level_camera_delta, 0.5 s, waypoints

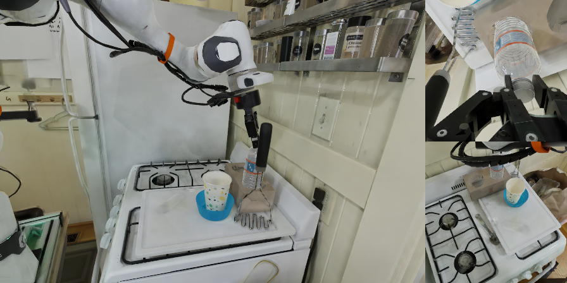R 149 207 619, 30 95 -8, 24 0 97, 27. Camera 493, 2 32 95, 100 -6 0

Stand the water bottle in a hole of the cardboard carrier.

R505523501499500498473
